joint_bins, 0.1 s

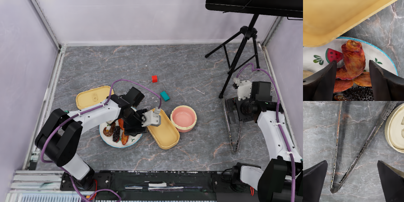R joints -9 66 46 -40 -7 -20, 254 -330 99, 50 5 -87, 22 -97 7, 84. L joints -37 92 54 -39 16 50, 222 112 33, 1 -34 -94, -100 -1 0, 51. Camera -169 7 969, 49 3 -87, 1 -100 -3

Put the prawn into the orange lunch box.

128 128 128 128 128 128 255 128 128 128 128 128 128 151
